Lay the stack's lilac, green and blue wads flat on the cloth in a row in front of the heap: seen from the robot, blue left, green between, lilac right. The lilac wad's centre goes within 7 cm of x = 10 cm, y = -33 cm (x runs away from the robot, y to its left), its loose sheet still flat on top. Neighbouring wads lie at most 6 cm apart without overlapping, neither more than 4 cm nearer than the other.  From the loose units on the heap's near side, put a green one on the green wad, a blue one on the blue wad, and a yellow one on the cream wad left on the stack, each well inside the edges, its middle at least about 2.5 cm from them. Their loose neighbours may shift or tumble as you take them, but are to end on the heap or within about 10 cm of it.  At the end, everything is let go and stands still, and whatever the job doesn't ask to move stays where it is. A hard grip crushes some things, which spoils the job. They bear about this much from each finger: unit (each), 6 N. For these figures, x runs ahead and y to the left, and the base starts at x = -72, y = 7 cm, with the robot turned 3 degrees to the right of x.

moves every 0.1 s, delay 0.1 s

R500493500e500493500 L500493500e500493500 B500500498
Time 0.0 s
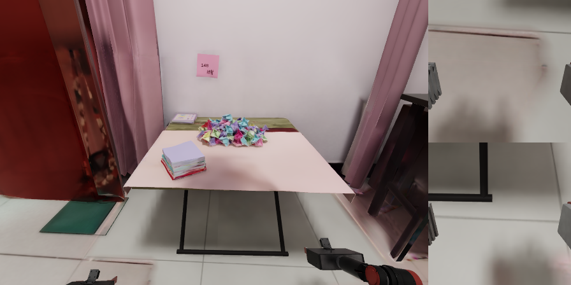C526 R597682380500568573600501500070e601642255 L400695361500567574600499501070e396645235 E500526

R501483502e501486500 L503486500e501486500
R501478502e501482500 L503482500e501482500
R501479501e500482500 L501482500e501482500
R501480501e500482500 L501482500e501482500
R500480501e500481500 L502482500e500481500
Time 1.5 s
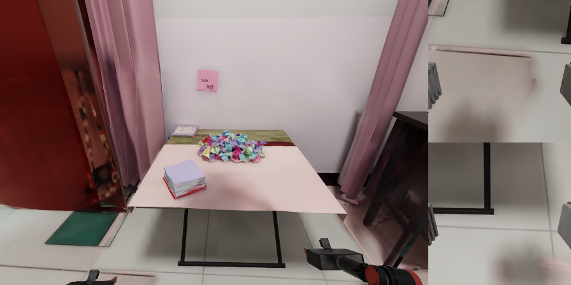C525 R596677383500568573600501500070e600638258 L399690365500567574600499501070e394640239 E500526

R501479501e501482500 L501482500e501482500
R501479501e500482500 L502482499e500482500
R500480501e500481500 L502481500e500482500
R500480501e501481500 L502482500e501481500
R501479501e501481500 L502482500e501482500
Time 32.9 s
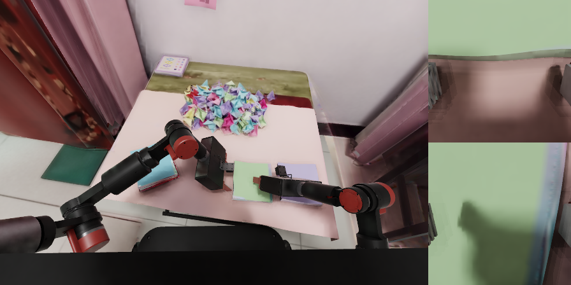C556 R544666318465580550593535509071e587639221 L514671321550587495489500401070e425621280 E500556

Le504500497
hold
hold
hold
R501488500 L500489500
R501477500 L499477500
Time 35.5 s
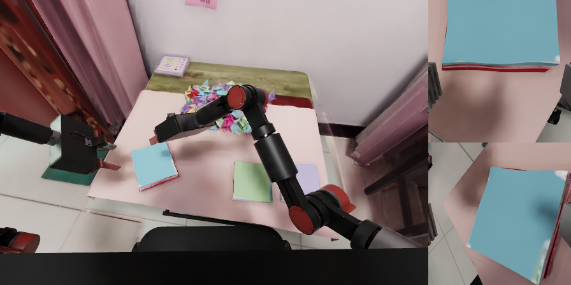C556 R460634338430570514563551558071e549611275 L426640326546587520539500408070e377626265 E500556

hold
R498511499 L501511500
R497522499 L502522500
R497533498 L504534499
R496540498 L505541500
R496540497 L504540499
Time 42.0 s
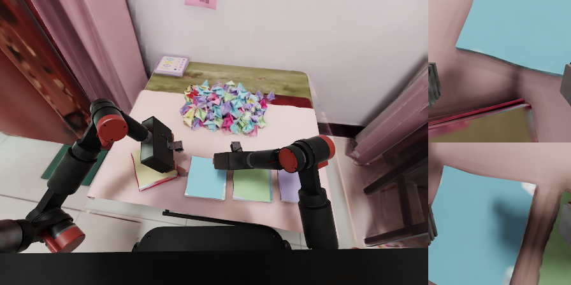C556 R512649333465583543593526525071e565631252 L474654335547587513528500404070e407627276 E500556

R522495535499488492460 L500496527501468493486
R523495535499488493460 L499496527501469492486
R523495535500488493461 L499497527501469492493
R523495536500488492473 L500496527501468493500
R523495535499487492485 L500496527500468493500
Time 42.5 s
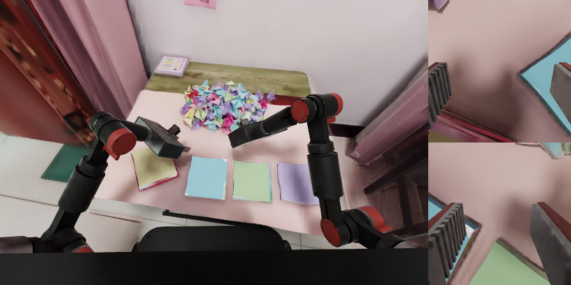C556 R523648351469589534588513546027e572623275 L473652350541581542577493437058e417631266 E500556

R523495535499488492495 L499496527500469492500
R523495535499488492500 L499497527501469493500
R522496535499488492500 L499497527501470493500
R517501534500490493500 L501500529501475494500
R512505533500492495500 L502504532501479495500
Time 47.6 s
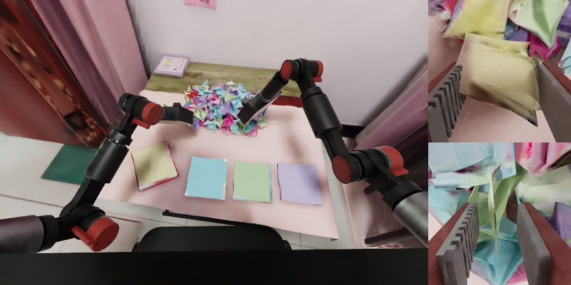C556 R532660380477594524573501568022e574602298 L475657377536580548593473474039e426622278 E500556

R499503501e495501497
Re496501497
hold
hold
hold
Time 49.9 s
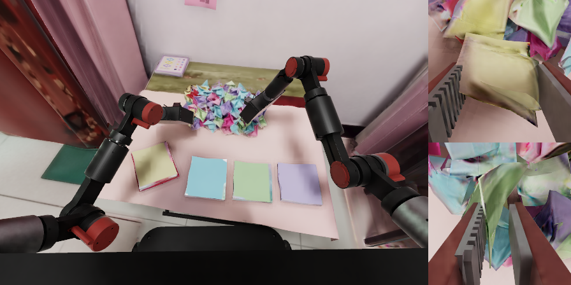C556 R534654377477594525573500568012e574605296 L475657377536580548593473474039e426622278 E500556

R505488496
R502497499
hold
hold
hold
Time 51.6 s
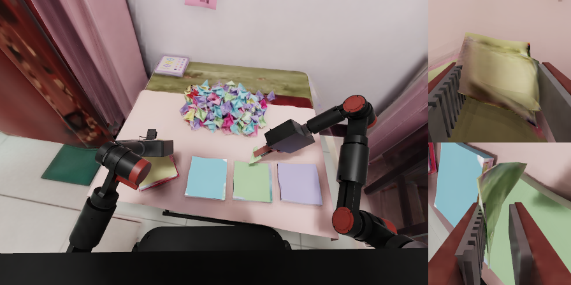C556 R536652329427568495566573517012e578627271 L451656345509579561600493494039e422637247 E500556

R501522469495503506500 L484523477
R500519480 L490520485
R500515488 L494515491
R500507494 L497507496
R500501498 L499502498
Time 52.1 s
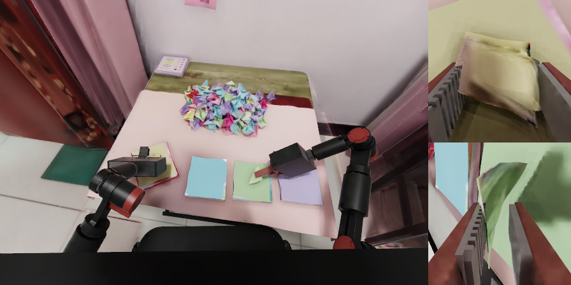C556 R536661319423564494563577511012e577632259 L446665337507579561600494495039e417639235 E500556

hold
hold
hold
R500500500500500500512 L500500501500499500514
R500500500500500500512 L500500501500499500514
R500500500500500500506 L500500500500500500507
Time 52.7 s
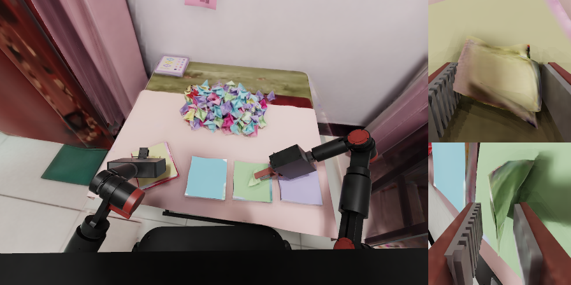C556 R536661319423564494563577511024e577633259 L446665337507579561600495496053e417639235 E500556

hold
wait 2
R506494501 L499492495
R513488501 L498485489
R518483508504495497500 L498481484
R520480515508490494500 L498478482
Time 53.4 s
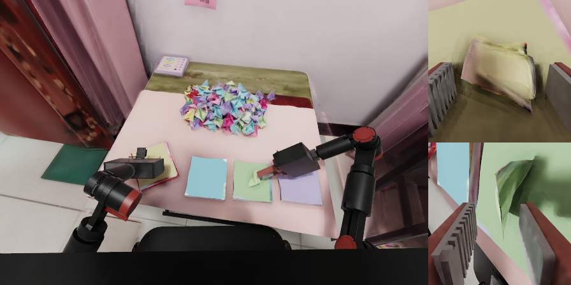C556 R540656320424565493563576515024e579631263 L446660334507579561600495496053e418639234 E500556

R513484523514483491507 L499483488
R504490528518479489507 L500491493
R499493530519478489508 L500495496
R499494531519477488505 L500496497
R498494531519477488525 L499496497
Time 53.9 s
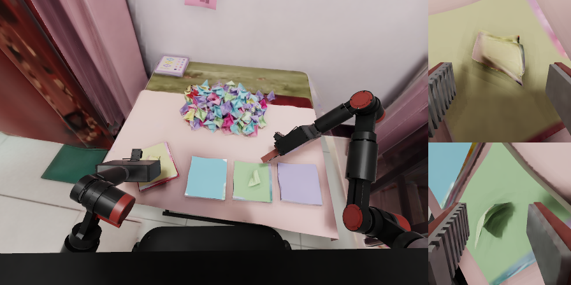C556 R543651332439578490562556555034e585624277 L445655330507579561600494496053e419639233 E500556

R498493531519477488523 L499496497
R498494531519477488513 L500497497
R497494532519477488500 L500497497
R497494531519477488500 L500497497
R498493531519478488500 L500496498
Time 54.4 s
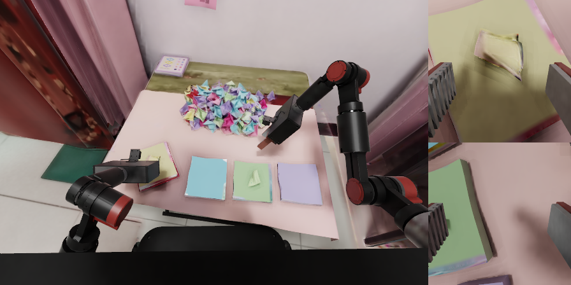C556 R542649350462593501533513594058e586614290 L445653328507579561600494496053e420639233 E500556

R497494531519478488500 L500496498
R497494532519478488500 L499496497
R496500532515482490500 L499495496
R496505533513485492500 L500494495e508498495
R496508526508491495500 L500494496e509498494
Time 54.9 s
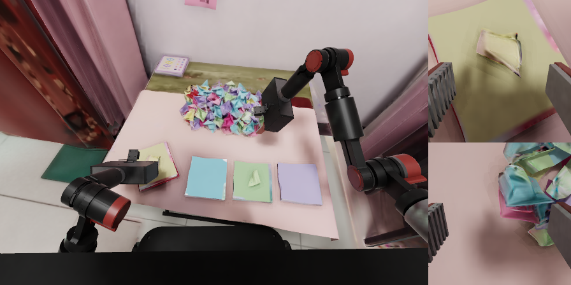C556 R540648366476595518499482598058e585608296 L445651327507579561600495496053e421639233 E500556

R497510519503497498500 L500495496
R498506510 L500497498
R500501502e494499499
Re495501498
hold
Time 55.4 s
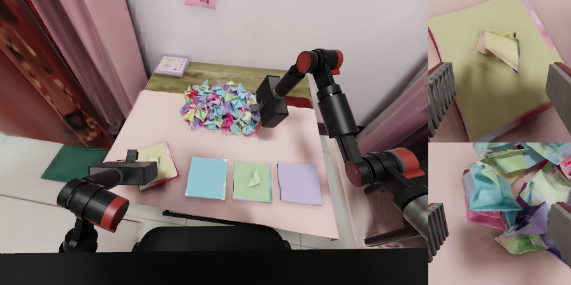C556 R539650373478595522493476597058e583606297 L445649325507579561600495496053e423638232 E500556

hold
hold
R501507501501500501500
R502514502502499502500
R503520502502499502500
R503523502502500503500
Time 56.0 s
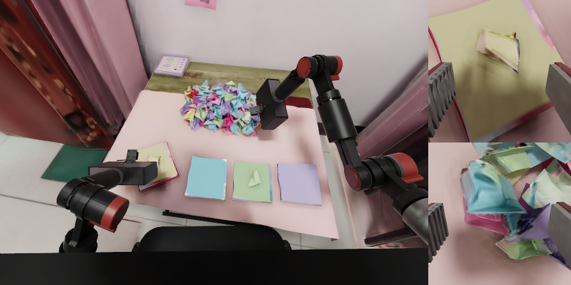C556 R540655373476594524492474596058e583609295 L445649325507579561600495496053e423638232 E500556

R500522503
R498520504
R498515503
R498509502e494503496
R498504501e494502497
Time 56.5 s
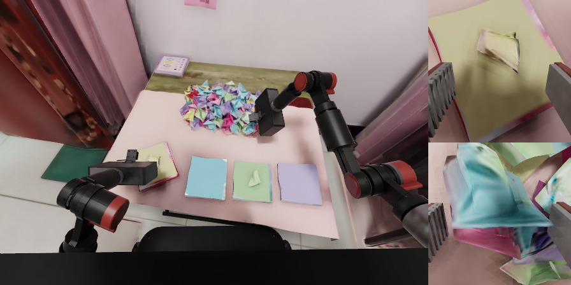C556 R539664375474593525493473596058e584611293 L445649325507579561600495496053e423638232 E500556

hold
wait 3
R501499500
R502498500
R502498499501500500483
R501499499501500500483
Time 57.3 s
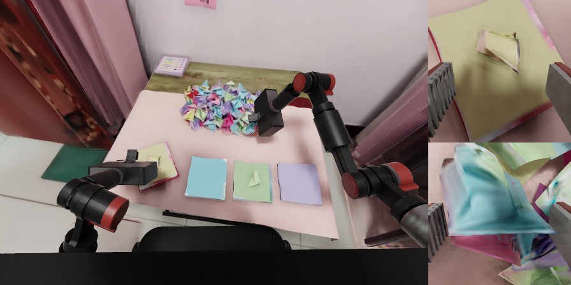C556 R539664375474593525493472596050e583612292 L445649325507579561600495496053e423638232 E500556

R501500500500500500491
hold
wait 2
R500492498
R500483496
R500477496
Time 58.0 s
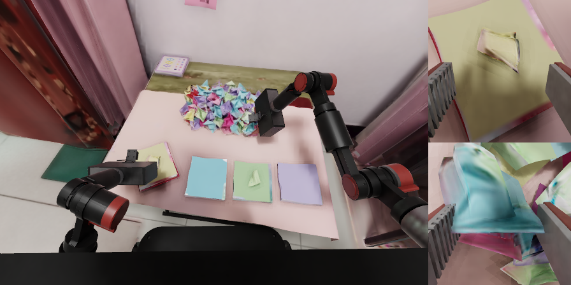C556 R539662373474593525492473596044e583612292 L445649325507579561600495496053e423638232 E500556

R500475496
R500485498
R500496499
hold
hold
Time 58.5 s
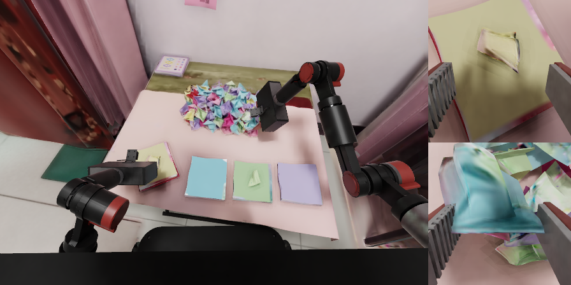C556 R539655373474593525492472596044e582612292 L445649325507579561600495496053e423638232 E500556

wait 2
R493499491499500502500
R485500482498501504500
R477501472496502506500
R470501465496502507500
R464501457495502509500
R461501452494502510500
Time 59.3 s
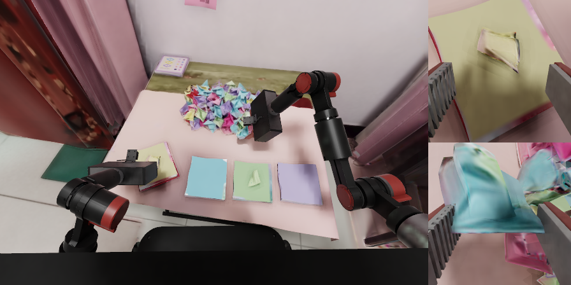C556 R527655357464591520499478597044e578618284 L445649325507579561600495496053e423638232 E500556

R459501450494502510500
R459501450494502510500
R460504452494502509500
R462507454495502509500
R470515464497501506500
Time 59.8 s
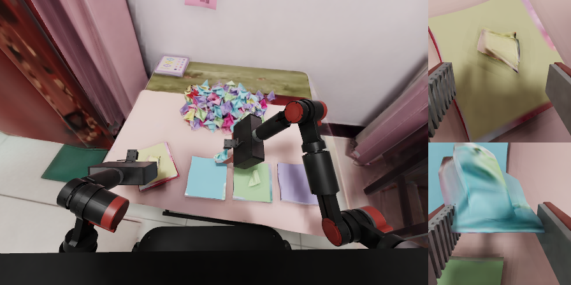C556 R508656335451586514506488599043e571627270 L445649325507579561600495496053e423638232 E500556

R479522473
R487519483
R491514489
R496507495
R499501498
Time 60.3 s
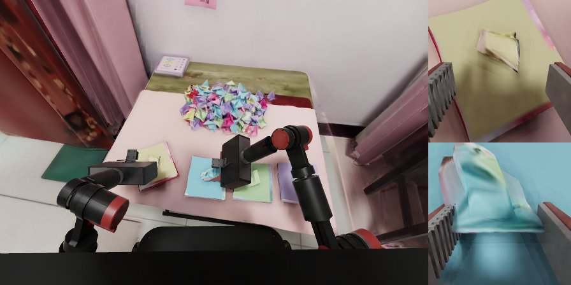C556 R499665324448584512507490599043e568631258 L445649325507579561600495496053e423638232 E500556

hold
hold
R500500500500500500513
R500500500500500500513
R500500500500500500507
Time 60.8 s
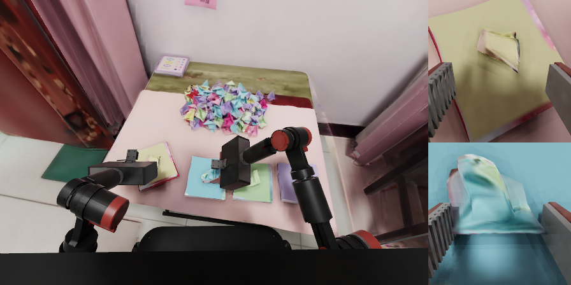C556 R499665324448584512507490599053e568631258 L445649325507579561600495496053e423638232 E500556

hold
hold
hold
R505491499
R510482498
R517473496
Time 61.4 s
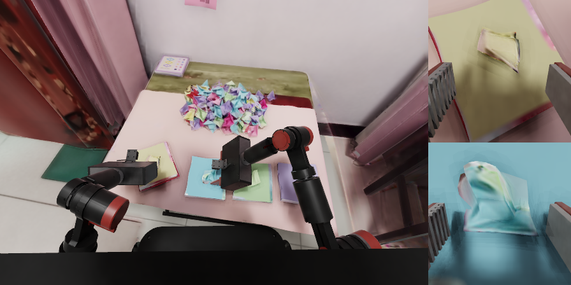C556 R500663323448585512506490599056e568631258 L445649325507579561600495496053e423638232 E500556

R521466495
R519469496
R515474497
R508486498
R502496500
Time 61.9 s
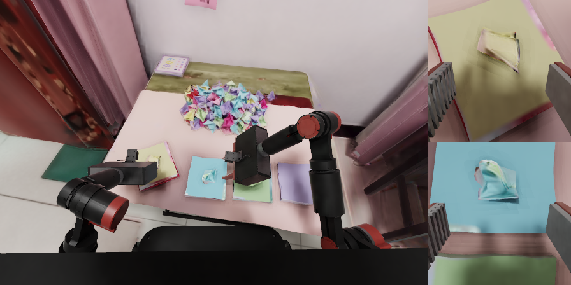C556 R509647321448584513506489599056e570630262 L445649325507579561600495496053e423638232 E500556

hold
hold
hold
hold
hold
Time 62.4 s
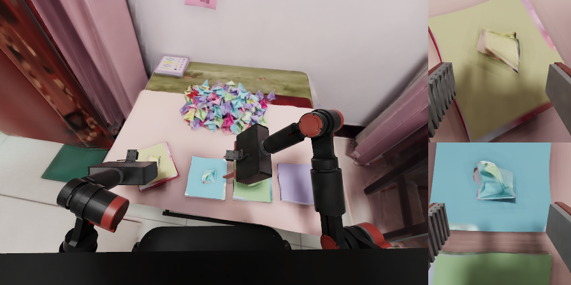C556 R509648321448584513506489599056e570630263 L445649325507579561600495496053e423638232 E500556

hold
hold
hold
hold
hold
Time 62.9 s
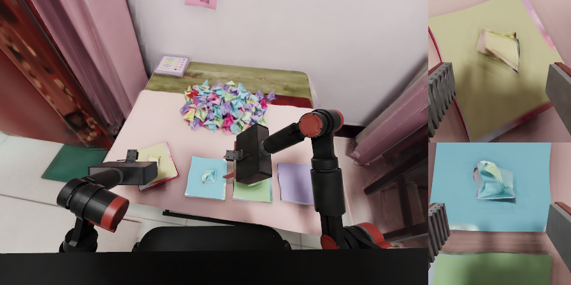C556 R509648321448584513506489599056e570630263 L445649325507579561600495496053e423638232 E500556

hold
hold
hold
hold
hold
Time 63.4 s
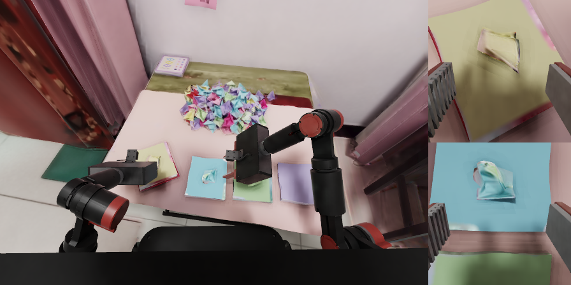C556 R509648321448584513506489599056e570630263 L445649325507579561600495496053e423638232 E500556

done
